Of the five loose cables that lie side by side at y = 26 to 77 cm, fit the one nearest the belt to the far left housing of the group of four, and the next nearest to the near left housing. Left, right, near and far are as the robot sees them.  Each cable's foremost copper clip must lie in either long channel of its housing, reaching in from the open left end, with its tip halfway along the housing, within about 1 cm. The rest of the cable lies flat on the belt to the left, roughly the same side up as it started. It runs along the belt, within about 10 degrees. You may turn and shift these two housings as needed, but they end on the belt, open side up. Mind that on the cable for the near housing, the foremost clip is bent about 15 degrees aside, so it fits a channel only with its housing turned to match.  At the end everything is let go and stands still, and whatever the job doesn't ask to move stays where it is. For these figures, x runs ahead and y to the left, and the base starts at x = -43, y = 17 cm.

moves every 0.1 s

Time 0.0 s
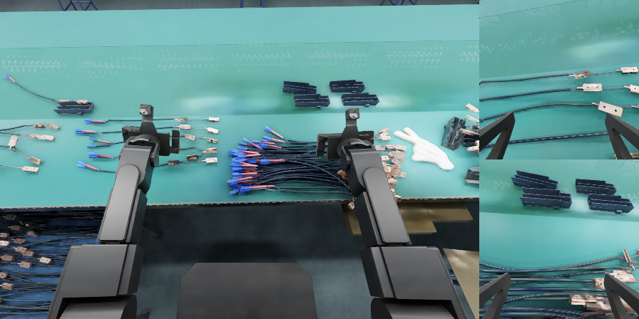C560 R573638348508556583599487499099e579611231 L437634349490553585599515502099e432611231

B505500499
R499498501 B510501500
R499498501 B515502500
R499498501 B518502500
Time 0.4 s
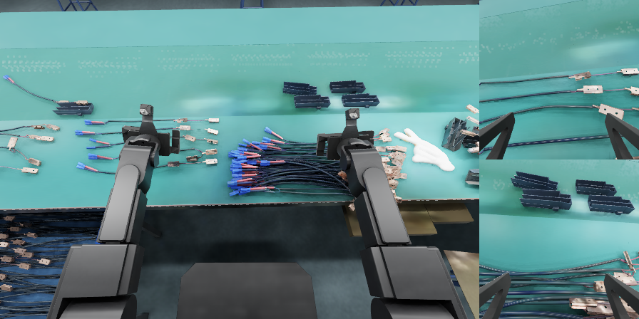C560 R573631348510556582599487497099e577605231 L437628351492553585599515500099e430605233

R499498501 B520503500
R498498501 B520503500
R499498501 B520503500
B520503500
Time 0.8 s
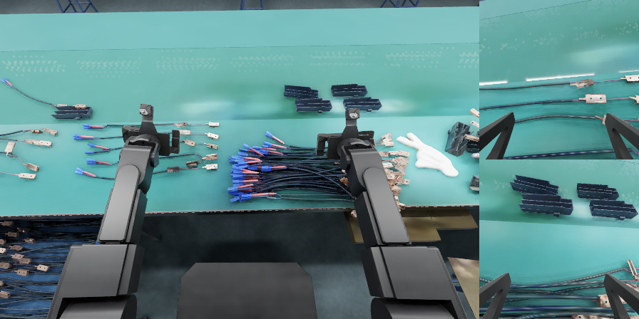C559 R572637351509556582599487498099e577611234 L436634353491553585599515500099e430611235

B521503500
B521504500
B521504500
B521504500
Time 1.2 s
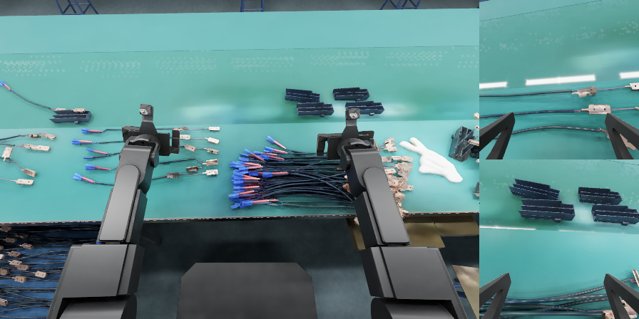C560 R573631348509556583599487498099e578605231 L437627350491553585599515501099e432604232

B520503500
B520503500
B520503500
B520503500
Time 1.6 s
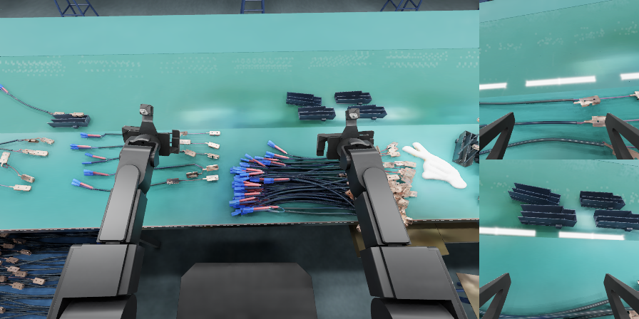C560 R572636347509556582599487497099e577609230 L436632350491553585599515500099e430609232

B520503500
B520504500
B520504500
B521504500
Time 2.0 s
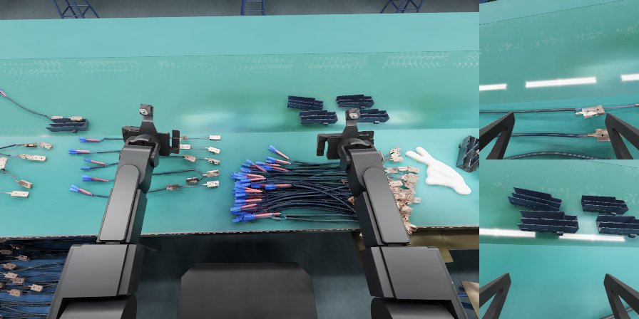C560 R576634350509556583599487498099e582608233 L440631352491553585599515501099e435608234

B521503500
B521503500
B521503500
B520503500
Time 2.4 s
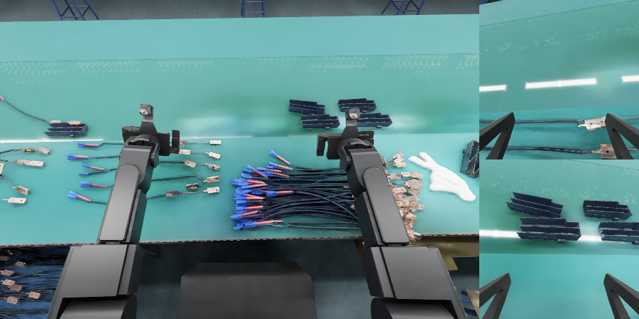C560 R576637348509556582599487498099e581611231 L440633350491553585599515501099e434610232

B520503500
B520503500
B520504500
B520504500
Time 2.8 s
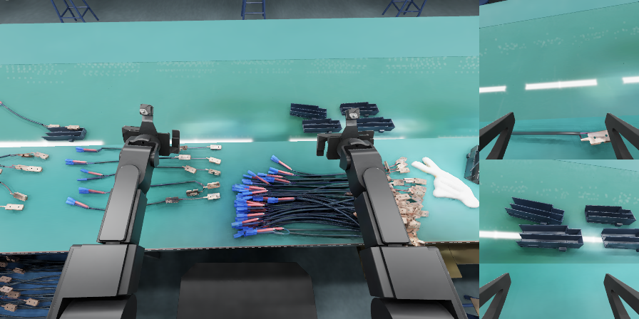C560 R573633349509556582599487498099e578606232 L437629351491553585599515501099e431606233

B520504500
B521503500
B521503500
B521503500
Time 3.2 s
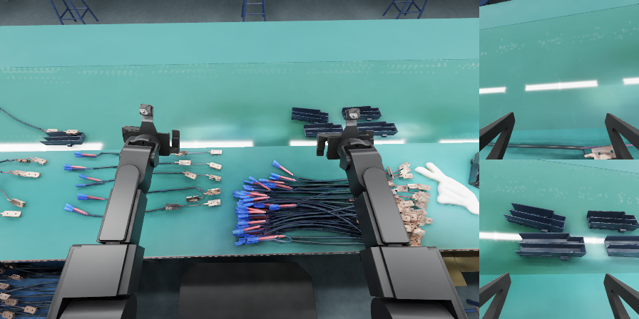C559 R573631351508556583599487499099e580605234 L437627351490553584599515502099e433604233

B521503500
B520503500
B520503500
B520504500
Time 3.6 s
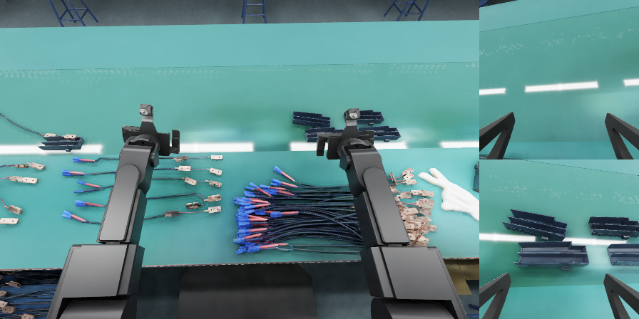C560 R573632345510556582599487497099e577605228 L437628348492553585599515500099e430605230

B520504500
B520504500
B520503500
B521503500
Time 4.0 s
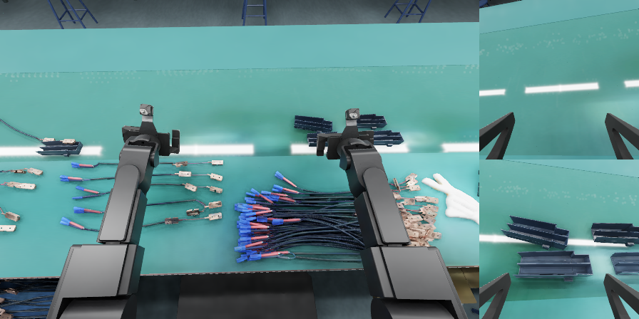C559 R570637352509556582599487498099e575610235 L434633354491553585599515501099e428610236

B521503500
B521503500
B521504500
B520504500
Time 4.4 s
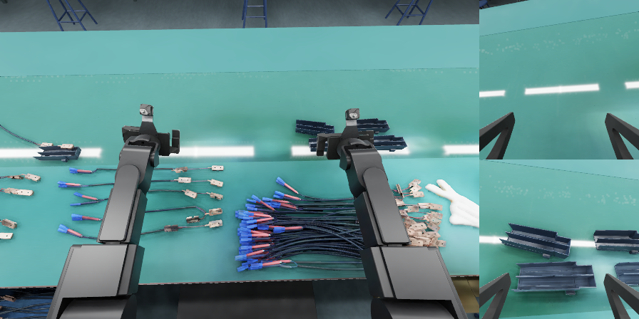C559 R573630351511556582599487496099e576604234 L437626356493553585599515499099e429603238

B520504500
B520503500
B520503500
B520503500
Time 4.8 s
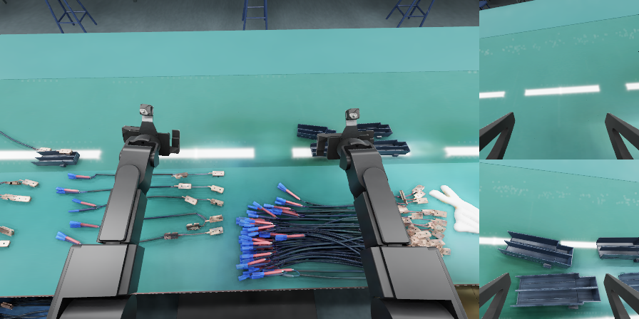C560 R574634351508556583599487499099e581607234 L438630351490553585599515502099e434607233

B520503500
B520503500
B521503500
B521503500
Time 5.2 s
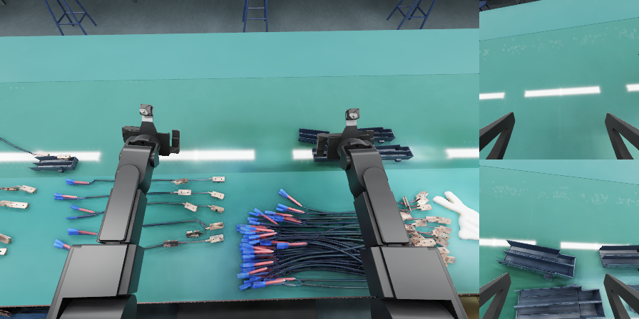C560 R571635352509556582599487498099e577609235 L435631354491553585599515501099e430608236

B521504500
B521504500
B520504500
B520503500
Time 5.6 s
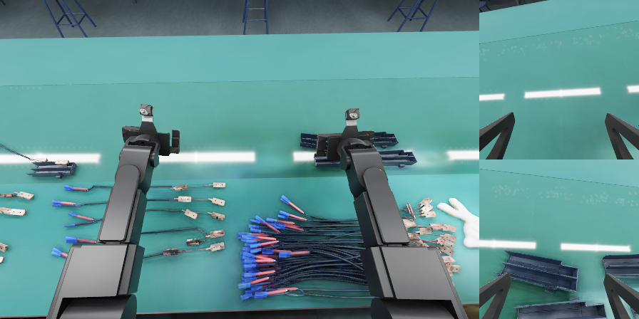C560 R574634349509556583599487498099e580608232 L437630351491553585599515501099e433607233

B520503500
B520503500
B520503500
B520503500
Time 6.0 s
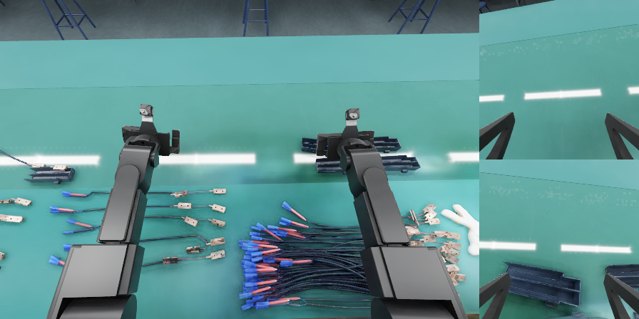C560 R573631352509556582599487498099e578604235 L437627354491553585599515501099e431604236

B521503500
B521504500
B521504500
B521504500
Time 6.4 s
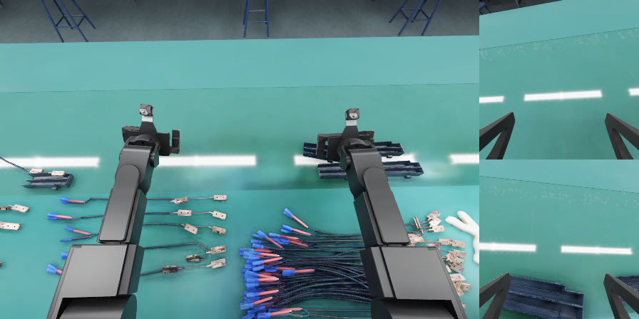C560 R579634348509556582599487498099e584607231 L443630350491553585599515501099e437607232

B520503500
B520503500
B520503500
B520503500
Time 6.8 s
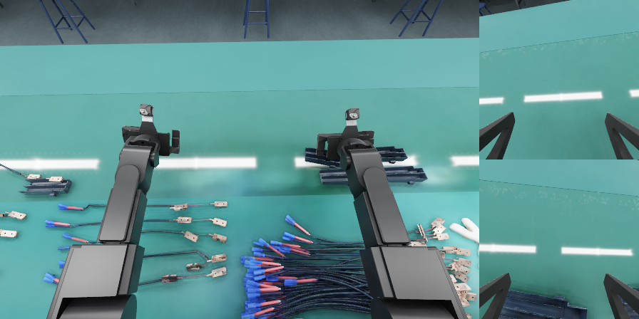C559 R577631351509556582599487498099e582605234 L441628353491553585599515501099e435605235

B520503500
B520504500
B520504500
B521504500
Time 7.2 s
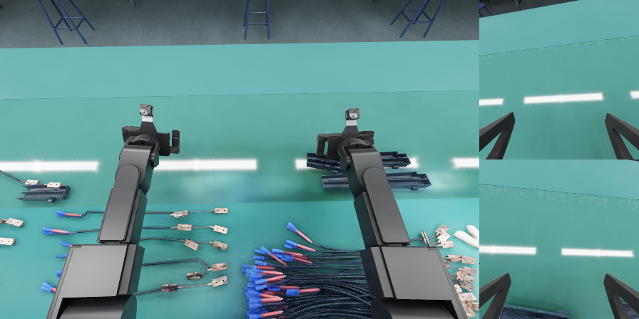C559 R572633351509556582599487498099e577607234 L436630354491553585599515501099e430607236

B521503500
B521503500
B521503500
B515503500
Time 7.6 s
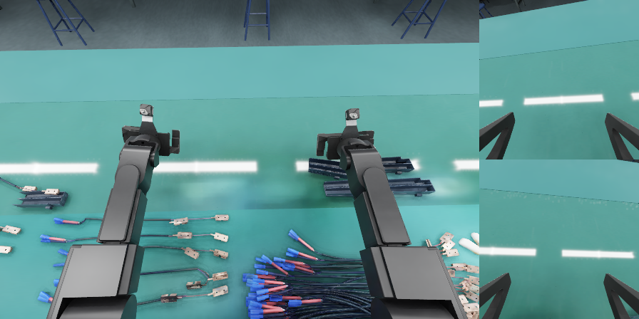C560 R578635349509556582599487498099e584608232 L442631351491553585599515501099e437608232

B510502500
B506502500
hold
hold
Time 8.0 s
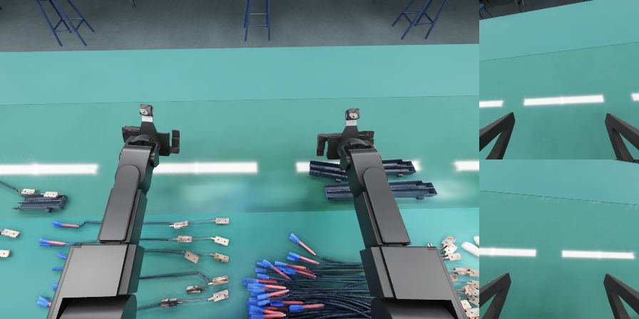C560 R576632345509556582599487498099e581606228 L439628346491553585599515501099e434605228

hold
hold
R499500498499496499462 L501500494499505501460
R499500496497492499462 L502500487498509502460
R502498494496488498477 L499499478498514503460
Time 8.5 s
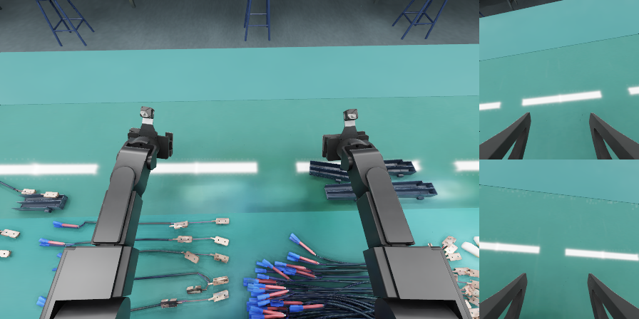C560 R574633344502559581599488506061e584605228 L440631344498556583598516492056e430604227

R504495493496485496500 L503496472498518504469
R503494492496484496500 L504490473499519505485
R501496492495484496500 L507487475500519504500
R501496492495484496500 L508488475499520504500
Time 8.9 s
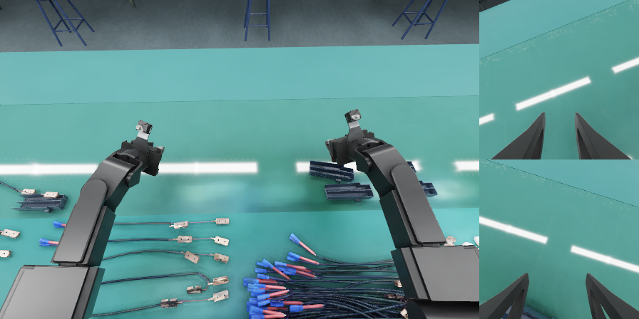C560 R574633340486565574594486530060e596600228 L441632333516561578592519466032e417599219

R500495493496483496500 L508491473498520504500
R502495495496484496500 L507491473499520504500
R503495497495484496500 L509491472499520503500
R502497497495484497500 L509493472499520504500
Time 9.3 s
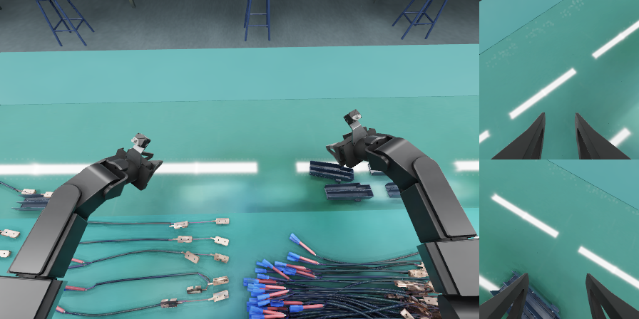C560 R573631337471570565583486553060e606595231 L442632322533566568579520442032e405591216

R504501495494485496500 L510493472499520504500
R505503494494485496500 L510493472498520504500
R504502495494485497500 L511493471498521503500
R506502496494485496500 L511494472498521503500
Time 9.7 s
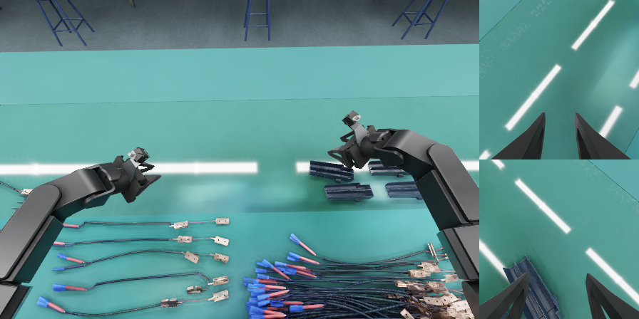C560 R572631334460576551568488572060e613589236 L443633312547571553559520422032e395583216

R506502496494485496500 L511495471497520503500
R506502496494485496500 L512494472498520503500
R506503497494485496500 L512492473499521503500
R506503497493486497500 L511493474498521503500
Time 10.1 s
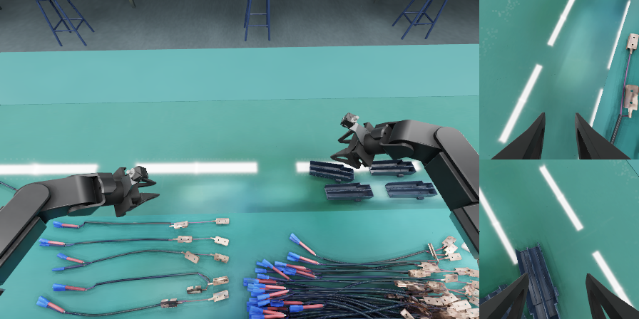C560 R571631331453581534548491587060e618582245 L445634299556576534536515408032e389576218

R506503497493486497500 L510492477499521503500
R506503496494486496500 L509492482500521503500
R507503497494486496500 L509493482499521503500
R507506494495489497500 L509498485500516502500
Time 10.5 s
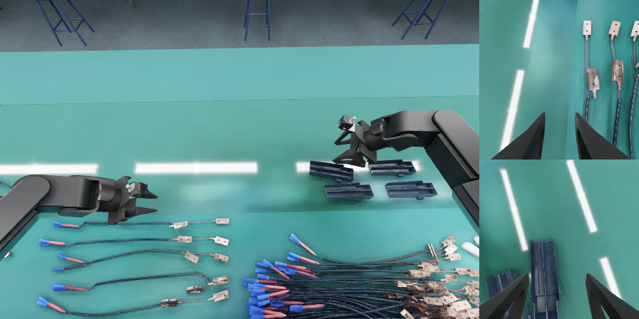C560 R571632329449585517527497596060e619577253 L446635290560579515510511401032e385572222

R508508493496495497500 L508500488501511501500
R507509489497496497500 L508502486501509501500
R505508490498496498500 L507500488501507501500
R505506493498498499500e508489503 L507496492501505500500
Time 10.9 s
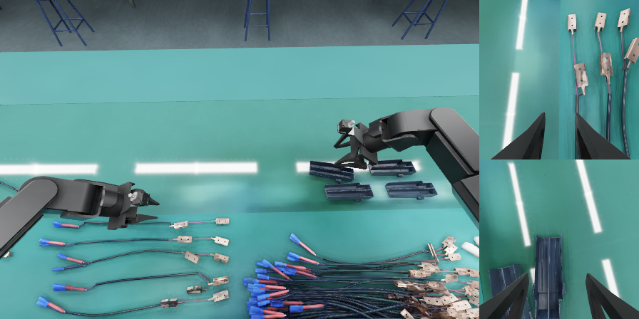C560 R571634326449586512521499598060e619576255 L447638287559580510503511401032e384571223

R506507495e508489502 L507497493502504500500
R509507496499500497500 L507500494502504500500
R506506500 L508501493501504499500
R503507497 L507503492500503499500
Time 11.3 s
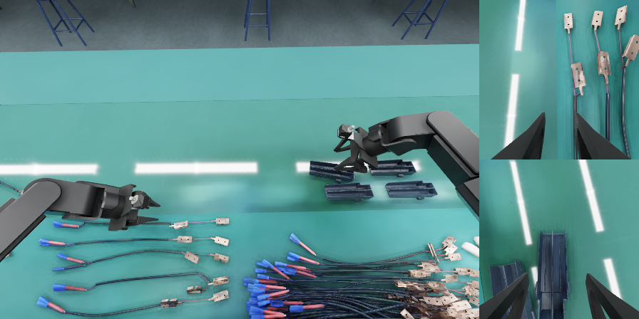C560 R572636325450586511520499598060e621574255 L447639286559580509500512401032e384571224

R502509496 L506504493
R502508496e503495502 L505503493
R502506495e503495502 L505502492
R505504495 L505501493
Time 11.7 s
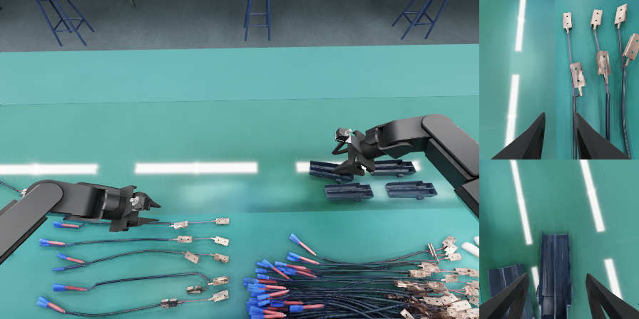C560 R571638324451586511520499598060e621574255 L447640285560580510500512401032e384571223

R506501499 L504501494
R504501499 L504501494
R505501499 L504501494
R504501499 L504500496
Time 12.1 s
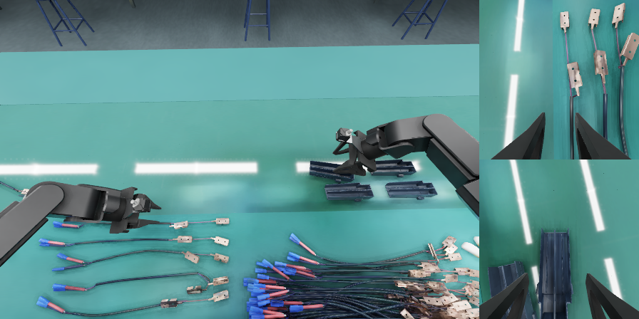C560 R572638324451587511520500598060e621573255 L448640284559580509499511401032e385571223

R503501499 L503499498
L503498499
L503498500
L503498499
L503498500
L503498500
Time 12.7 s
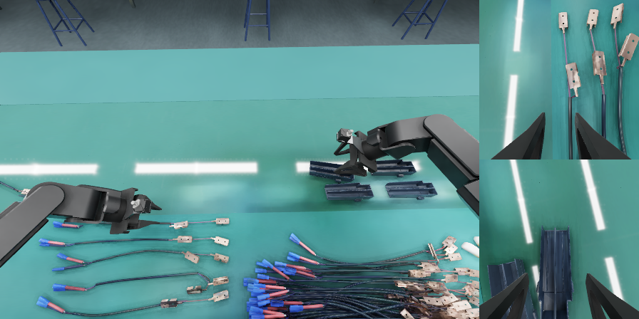C560 R573639323451587510521500598060e622573255 L448640284560580508499511401032e385571223

L502498500
hold
hold
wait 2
R502502499 L501502498
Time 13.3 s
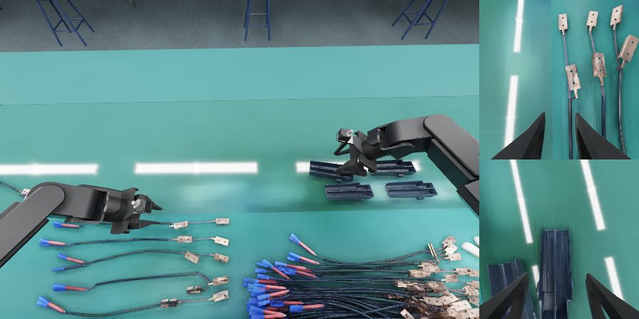C560 R572639324451586510521500598060e622573255 L448640284560580509499512401032e385571223

R503505498 L502506497
R507511497 L503510494
R507513496499499500500 L504513493
R505509497 L501510494
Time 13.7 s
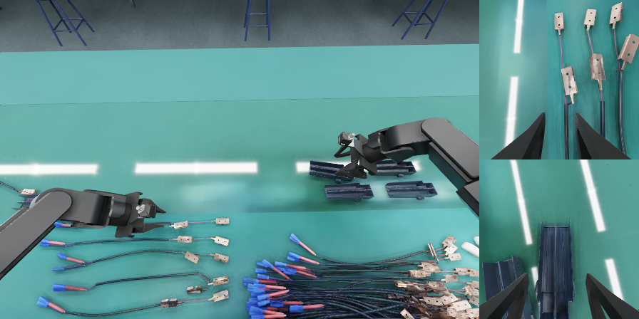C560 R574642323450586510520500598060e622573255 L450643282560579509498513401032e386573222

R504509498 L499510497
R502508500 L496512499
R501509499 L496513499
R499505500 L494511499
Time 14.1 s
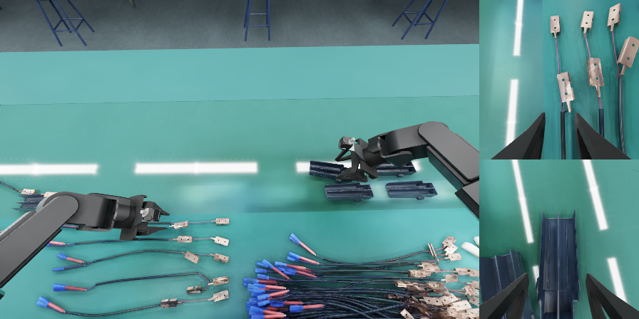C560 R576645322450586509520501598060e621573255 L452645281561578509497514401032e386574222

R498505501 L491512500499498502500
R497506501e499498505 L491514500499498502500
R497507501 L491516498497498502500
R498506502 L491516499497498502500
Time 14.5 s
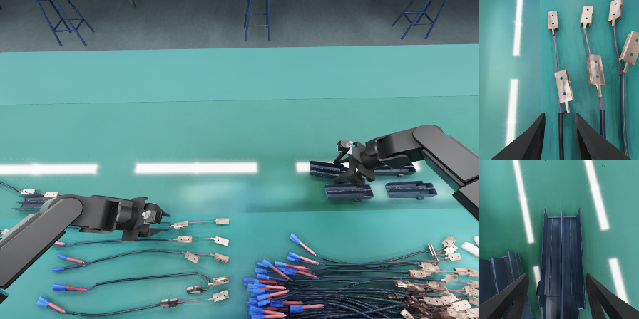C560 R575648321450586509520501598060e621573256 L452647281561579509496514401032e387574223

R500502504 L491512501498497502500
R498500503 L490508503499497502500
R495498503 L491507502
R496498503 L491507502
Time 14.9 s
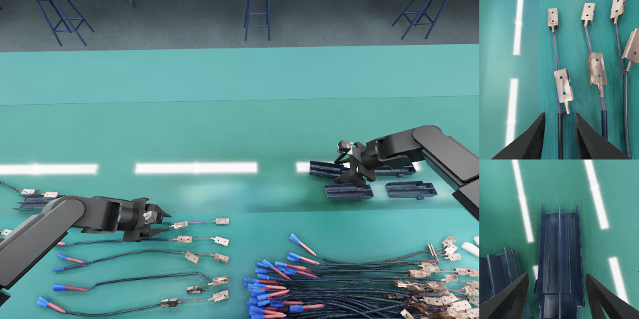C560 R576649321450586509520501598060e621573256 L453648281561579509497514401032e387575223

R495499503 L490507501498498502500
R496499503 L491507501498498501500
R497498503 L493505502
R498499502 L495502502
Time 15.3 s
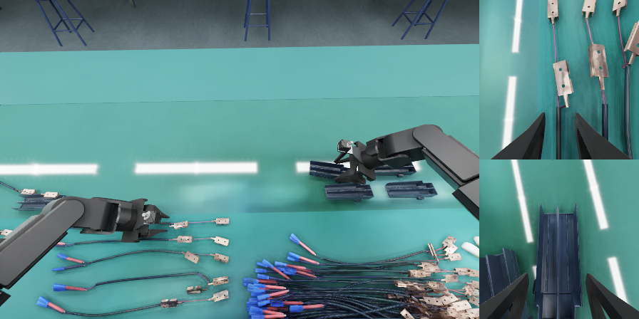C560 R576648322451586509520501598060e621573257 L451650281560579509498512401032e387575223

R497499501 L497500502
R498500500
R497500500
R497500500
R498500500
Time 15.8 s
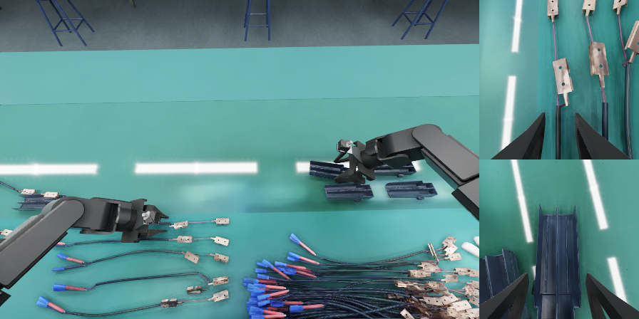C560 R576648322450586509520501598060e621573257 L450650281560579509499512401032e387575223

hold
hold
hold
R500499500500500500479 L500499501500500500468
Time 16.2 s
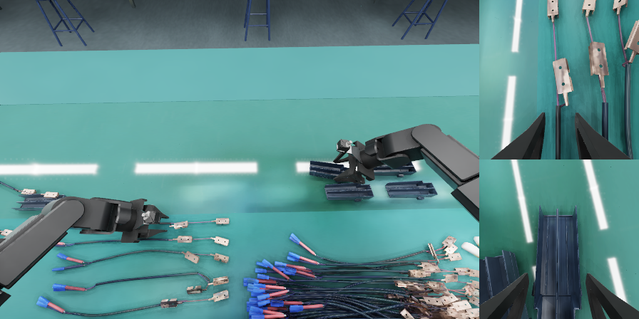C560 R576648322450586509520501598055e621573257 L450650281560579509499512401025e387575223

R500499500500500500479 L500499501500500500468
R500499500500500500489 L501499501500500500483
R500499500500500500495
R499499500500500500495
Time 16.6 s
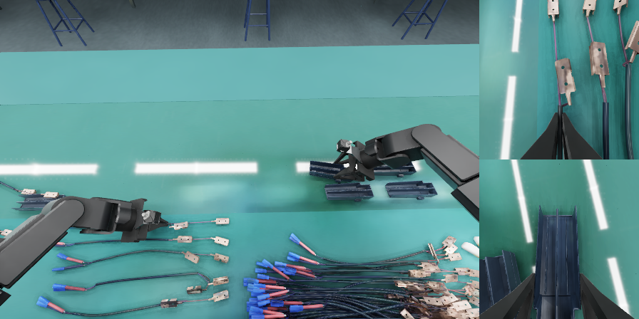C560 R576648322450586509520501598045e621573257 L450650281560579509499512401005e387575223

R500499500500500500494
R500499500500499500505 L503486500
L505472500
R500499501500498499500 L514462505
R500499501500497499500 L522458508504502499496
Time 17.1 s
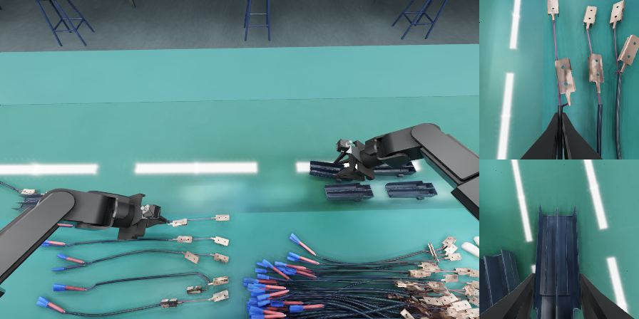C560 R576648322451587509519500598045e621572257 L451643281558581507500508400005e387574223

R500498501 L528460507503502498496
R501499500500498500500 L536470513502502497496
R501500499499497500500 L542479520502502497496
R502500501499497499500 L545485519501502496496
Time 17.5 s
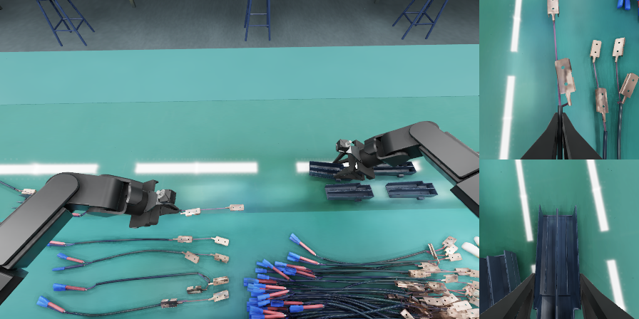C560 R575648322450587507515500599045e621572259 L463634287558581506500508400005e391579227

R502499502 L530493507500502497496
R501500500500498500500 L526496507498501498496
L529498510497500500496
R502500500500497499500 L539497517498500499496
